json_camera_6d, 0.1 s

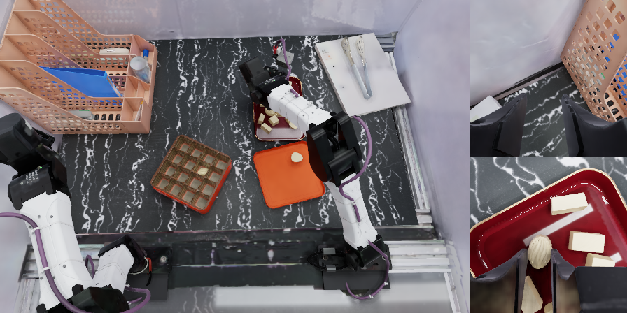R 126 -223 1004, 36 -41 84, 89 42 -18, 24. L -495 -27 702, -78 -29 55, 45 -88 17, 40. Camera 894, -1 -34 -94
{"right": {"position": [0.126, -0.223, 1.004], "rotation": [0.283, -0.810, -0.514, 0.889, 0.422, -0.176], "gripper": 0.024}, "left": {"position": [-0.495, -0.027, 0.702], "rotation": [-0.433, -0.383, -0.816, 0.449, -0.877, 0.173], "gripper": 0.040}}

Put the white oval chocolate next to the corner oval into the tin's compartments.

{"right": {"position": [0.124, -0.238, 0.959], "rotation": [0.284, -0.809, -0.515, 0.889, 0.423, -0.174], "gripper": 0.014}, "left": {"position": [-0.495, -0.027, 0.702], "rotation": [-0.433, -0.383, -0.816, 0.449, -0.877, 0.173], "gripper": 0.040}}
